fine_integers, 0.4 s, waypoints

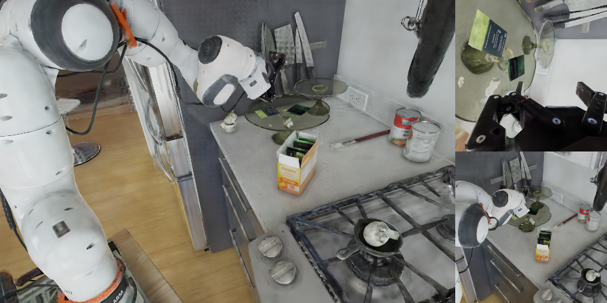R 723 73 246, 86 5 -50, 50 2 86, 85. Camera 38 -491 576, 50 67 -55, 75 -65 -10
72330,7317,24628,15512,16364,9489,8521

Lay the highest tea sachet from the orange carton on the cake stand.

done
